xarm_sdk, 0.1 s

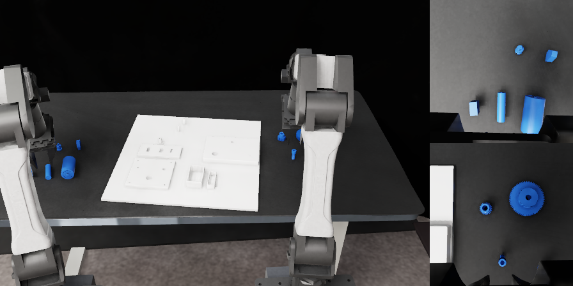R 419 -301 69, 37 -4 -93, -13 -99 0, 29. L 369 343 60, 36 9 -93, 24 -97 0, 33. Camera -542 -43 776, 81 -4 -59, -5 -100 0
right.set_servo_cartesian([418.7, -301.3, 68.6, -179.7, -22.0, -7.3])
right.set_gripper_position(334)
left.set_servo_cartesian([369.0, 343.4, 60.1, -180.0, -21.9, 14.0])
left.set_gripper_position(376)

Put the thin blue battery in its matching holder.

right.set_servo_cartesian([418.5, -301.2, 68.5, -179.7, -22.0, -7.3])
right.set_gripper_position(328)
left.set_servo_cartesian([370.2, 343.6, 57.9, -179.8, -22.0, 14.2])
left.set_gripper_position(374)
